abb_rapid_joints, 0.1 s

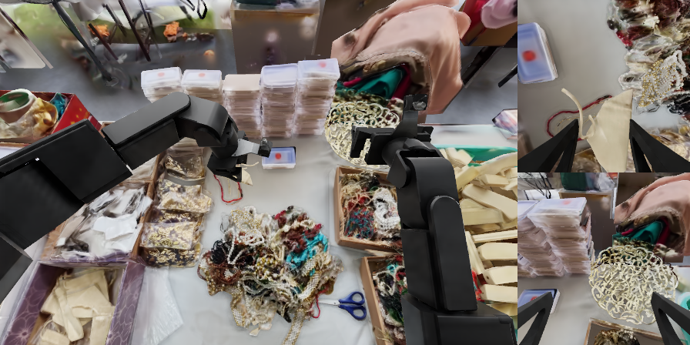R joints 2 6 -1 -113 -6 -1 45, 549 -231 252, 91 1 -42, 1 -100 0, 99. L joints 45 -26 -63 78 43 -58 -65, 509 80 149, -5 -26 -96, -98 21 0, 50. Torso joints 20. Base. Camera 213 25 648, 50 1 -87, 0 -100 -1
T_ROB_R: MoveAbsJ [2.4,6.0,-1.2,-112.7,-6.0,-0.7,44.8], vmax, fine, tool0;
T_ROB_R: g_MoveTo 99.3;
T_ROB_L: MoveAbsJ [45.2,-26.2,-62.9,78.2,43.0,-57.6,-65.2], vmax, fine, tool0;
T_ROB_L: g_MoveTo 50.2;
Set_torso [20.2];
Set_base [0.0,0.0,0.0];

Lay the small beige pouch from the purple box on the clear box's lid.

T_ROB_L: MoveAbsJ [47.2,-19.3,-63.0,68.8,40.2,-55.3,-64.0], vmax, fine, tool0;
T_ROB_L: g_MoveTo 9.0;
